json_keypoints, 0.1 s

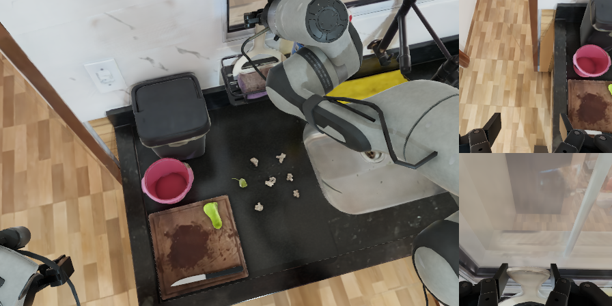R 830 -199 375, 74 0 -67, 1 -100 0, 55. L 355 347 388, 42 1 -91, 4 -100 1, 74. Camera 221 41 1033, 38 -10 -92, -24 -97 0
{"right": {"points": [741.3, -199.7, 455.3, 829.6, -161.6, 374.4, 830.3, -236.6, 374.7]}, "left": {"points": [304.7, 345.7, 497.1, 357.2, 299.9, 388.7, 353.0, 393.6, 387.7]}}

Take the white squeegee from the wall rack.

{"right": {"points": [740.3, -199.0, 456.3, 829.2, -180.9, 375.8, 829.6, -215.7, 375.9]}, "left": {"points": [336.8, 317.5, 503.8, 381.2, 273.2, 392.8, 371.7, 358.9, 388.4]}}
